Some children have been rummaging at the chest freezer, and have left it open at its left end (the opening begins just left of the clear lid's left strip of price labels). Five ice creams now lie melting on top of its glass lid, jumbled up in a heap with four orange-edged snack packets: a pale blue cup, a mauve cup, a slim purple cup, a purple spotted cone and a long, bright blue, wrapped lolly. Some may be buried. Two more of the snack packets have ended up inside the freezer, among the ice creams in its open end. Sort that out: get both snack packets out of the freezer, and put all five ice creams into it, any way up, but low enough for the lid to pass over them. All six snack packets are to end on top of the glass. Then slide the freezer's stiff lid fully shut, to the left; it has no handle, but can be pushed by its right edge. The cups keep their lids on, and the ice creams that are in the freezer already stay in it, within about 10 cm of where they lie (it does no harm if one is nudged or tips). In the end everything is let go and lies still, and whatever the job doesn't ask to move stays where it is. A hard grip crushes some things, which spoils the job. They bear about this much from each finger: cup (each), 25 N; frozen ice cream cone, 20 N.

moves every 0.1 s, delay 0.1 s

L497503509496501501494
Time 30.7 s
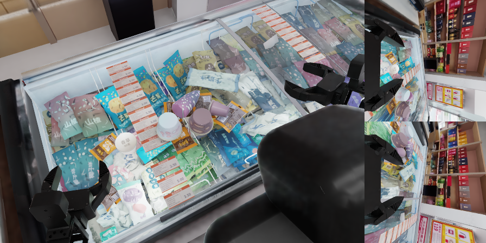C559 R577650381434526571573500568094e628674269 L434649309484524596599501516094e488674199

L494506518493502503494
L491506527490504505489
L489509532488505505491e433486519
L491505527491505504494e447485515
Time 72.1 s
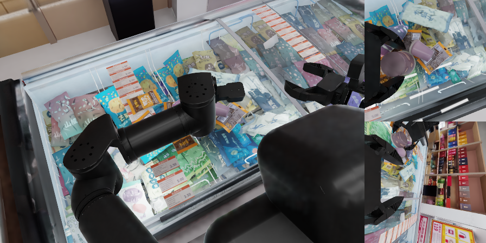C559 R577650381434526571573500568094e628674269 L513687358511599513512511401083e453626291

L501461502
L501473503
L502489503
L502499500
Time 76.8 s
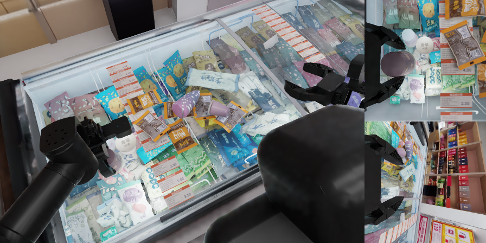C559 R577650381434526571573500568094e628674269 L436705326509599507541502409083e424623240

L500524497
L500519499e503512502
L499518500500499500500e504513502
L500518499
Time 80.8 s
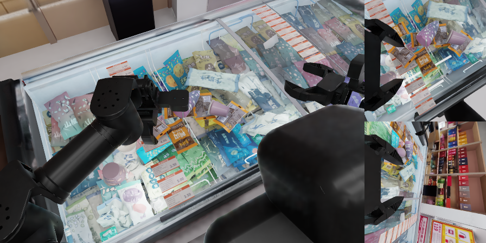C559 R577650381434526571573500568094e628674269 L480678346515598508491510401094e431622265

L520498510501505500500
L526497513501506500500
L533496515501508500500
L519498510501505501500
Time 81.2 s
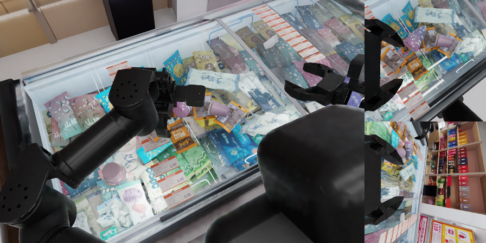C559 R577650381434526571573500568094e628674269 L491677351517598508483511402094e435622273

L520498510501504501500
L526497513501505500500
L532496515502507500500e517493523
L519498510501505500500e511492515
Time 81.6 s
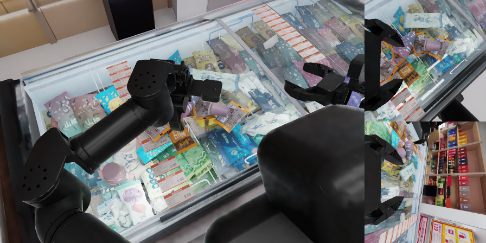C559 R577650381434526571573500568094e628674269 L502675357518598509476513404094e441621281

L520498510501505501500
L526498514502505501500
L531497515502507500500
L519498511501505500500
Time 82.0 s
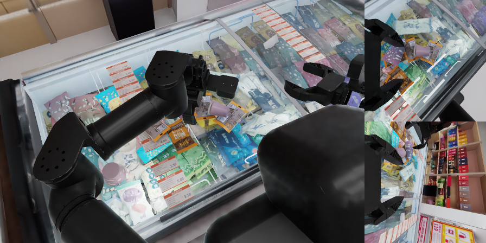C559 R577650381434526571573500568094e628674269 L512674361518598509468515407094e447620288

L515498509501503500500
L516498508501503501500
L516499507501504501500
L511499507
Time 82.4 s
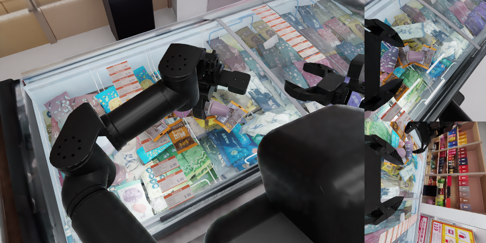C559 R577650381434526571573500568094e628674269 L519673365519598510463516409094e452619292

L508500506501502500500
L507499504
L505500504
L505500504500501501500
